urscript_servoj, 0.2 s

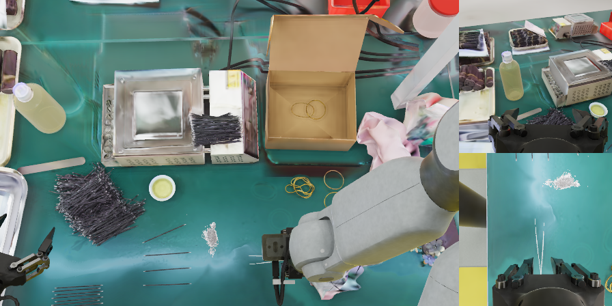R joints 49 70 -132 128 85 -20 13, 241 -134 53, 0 10 -100, 100 1 0, 31. L joints 116 -68 -72 -137 -24 33 32, 300 322 215, 78 -24 -57, -29 -96 -1, 89. Camera 171 -24 1212, 24 -1 -97, -3 -100 0
servoj([0.8615, 1.2257, -2.3113, 2.2315, 1.4838, -0.3565, 0.2192]) # right
rq_move(168) # right
servoj([2.0329, -1.1898, -1.2541, -2.3886, -0.4129, 0.5792, 0.5561]) # left
rq_move(0) # left

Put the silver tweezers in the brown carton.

servoj([0.7767, 1.2511, -2.3090, 2.1844, 1.4763, -0.3508, 0.2584]) # right
